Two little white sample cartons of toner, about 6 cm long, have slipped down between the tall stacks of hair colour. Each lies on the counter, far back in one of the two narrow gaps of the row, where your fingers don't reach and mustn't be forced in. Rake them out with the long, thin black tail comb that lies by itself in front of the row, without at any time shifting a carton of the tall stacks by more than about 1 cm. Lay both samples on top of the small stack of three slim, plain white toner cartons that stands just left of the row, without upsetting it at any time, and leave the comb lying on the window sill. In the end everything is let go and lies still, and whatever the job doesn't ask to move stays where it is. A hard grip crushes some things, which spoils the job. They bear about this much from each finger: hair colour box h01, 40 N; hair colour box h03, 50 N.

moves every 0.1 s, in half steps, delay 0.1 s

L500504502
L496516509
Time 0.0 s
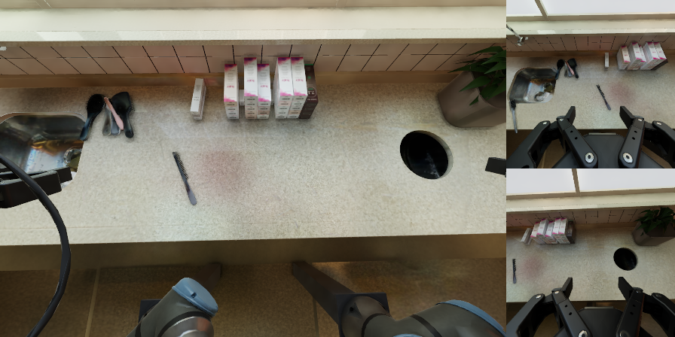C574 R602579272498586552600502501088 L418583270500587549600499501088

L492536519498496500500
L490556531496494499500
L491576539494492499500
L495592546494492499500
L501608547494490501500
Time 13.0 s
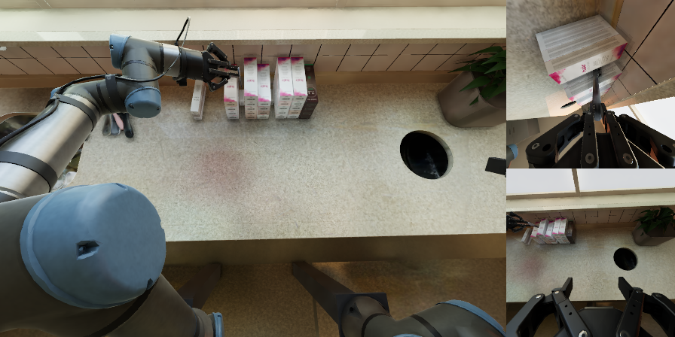C574 R602579272498586552600502501088 L490637366585547525498456590017

L501498474482502501490
L500492480487502502490
L500490480488500500490
L500490478486500499490
L500492478486500499490
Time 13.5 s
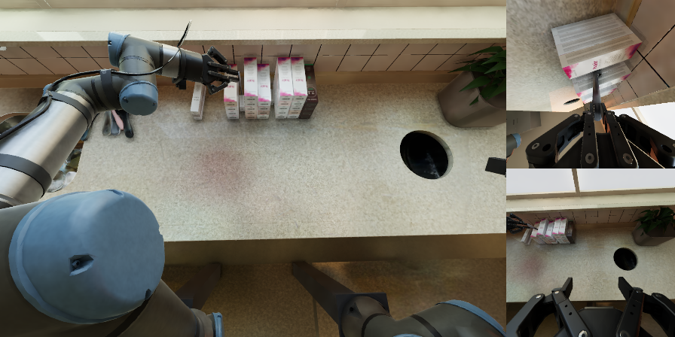C574 R602579272498586552600502501088 L490636361585549519498467595017

L500492478485500501490
L501490476484500501490
L500490467478500500490
L502490470480500500490
L500492469480500500490
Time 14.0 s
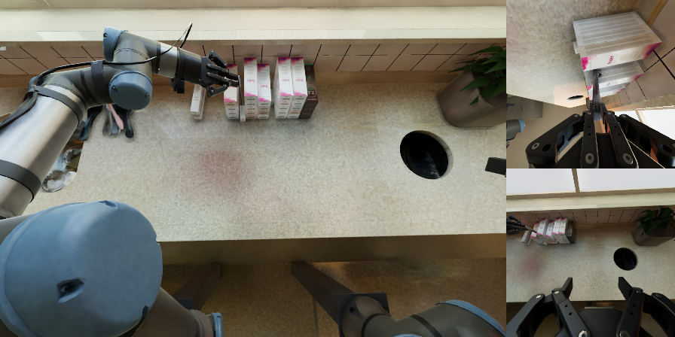C574 R602579272498586552600502501088 L490635356585551512499479598017

L500492469480500500490
L502494470478500500490
L502494470480500500490
L499496482486500499490
L501498482488500500490
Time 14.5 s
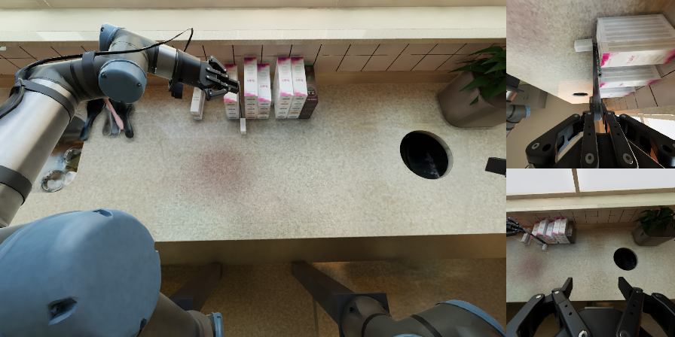C574 R602579272498586552600502501088 L490633348585553503499497600017

L501498484488500500490
L501500482488500500490
L501490484490500500490
L501486486492500500490
L500476490
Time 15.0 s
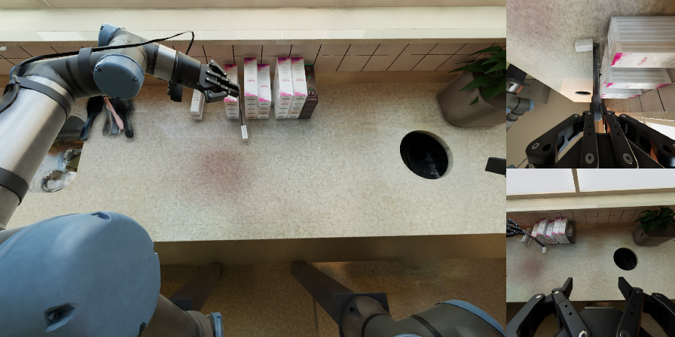C574 R602579272498586552600502501088 L491633345585552499498504600017

L499472496
L500468500502500500490
L500470500
L500478500
L500484500
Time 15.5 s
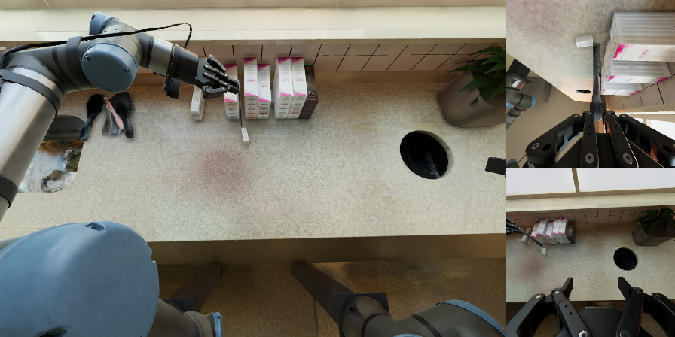C574 R602579272498586552600502501088 L490627344585553499498505600017

L500492500
L500494502
hold
hold
hold
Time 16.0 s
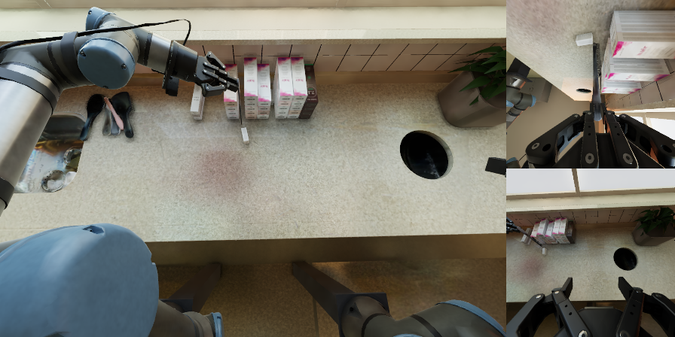C574 R602579272498586552600502501088 L490625344585553499498505600017

hold
L518500501
L562502506502500500490
L617500506
L653498501502500500490
L650494492
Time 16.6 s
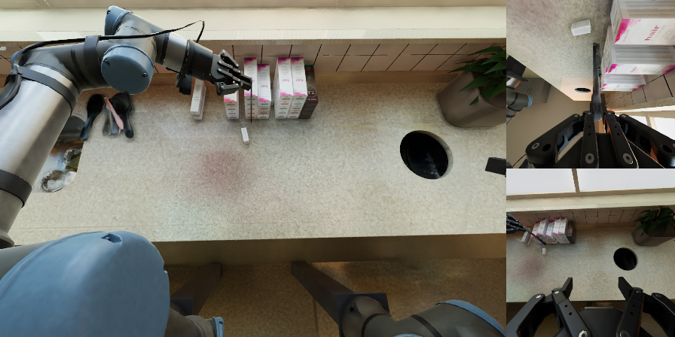C574 R602579272498586552600502501088 L503625345585553500498503600017

L610496488502500498490
L554500492
L515504497
hold
hold
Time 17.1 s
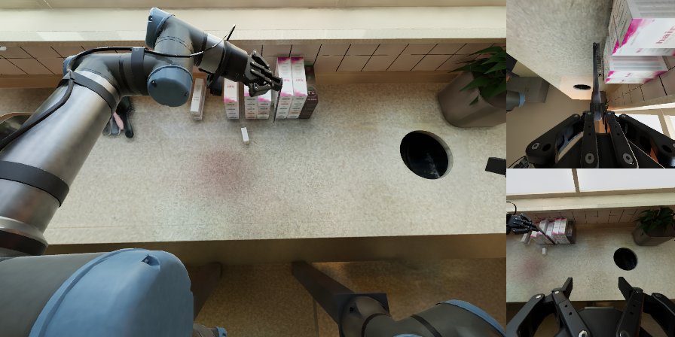C574 R602579272498586552600502501088 L521624344585552500498502600017

hold
L502502502
L501500506504500501490
L501500518510500500490
L499500526518500501490
L500502533520500502490
L500502533520500502490
L500506533520500500490
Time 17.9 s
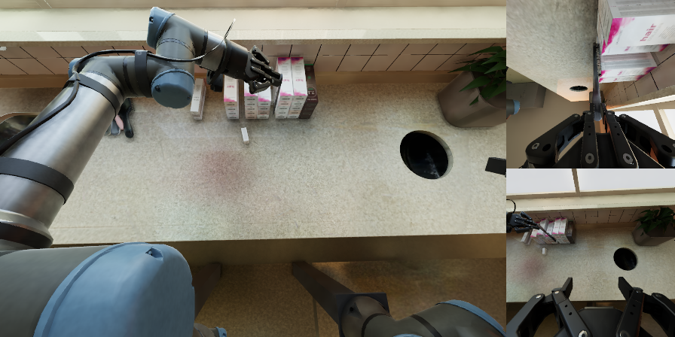C574 R602579272498586552600502501088 L521624349585553506498492600017

L500504535520500500490
L500504522514500501490
L500506522512500500490
L499506524514500501490
L500506522512500500490
